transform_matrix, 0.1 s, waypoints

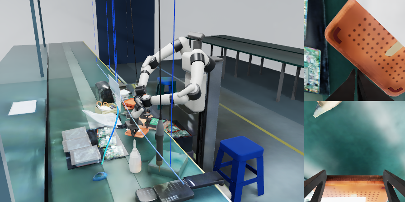R 417 64 62, 12 14 -98, -77 64 0, 80. L 511 176 66, 9 -7 -99, -100 -4 -9, 3. Camera 917 1635 848, -32 -88 -34, -94 34 0
right matrix: -0.627 -0.770 0.121 0.417 -0.757 0.638 0.139 0.064 -0.184 -0.005 -0.983 0.062; gripper: 0.080
left matrix: 0.038 -0.995 0.090 0.511 -0.997 -0.044 -0.070 0.176 0.074 -0.087 -0.993 0.066; gripper: 0.003

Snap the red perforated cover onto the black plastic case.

right matrix: -0.624 -0.768 0.141 0.388 -0.751 0.640 0.160 0.037 -0.213 -0.006 -0.977 0.074; gripper: 0.081
left matrix: 0.013 -0.999 0.035 0.462 -0.993 -0.018 -0.117 0.124 0.118 -0.033 -0.992 0.068; gripper: 0.004
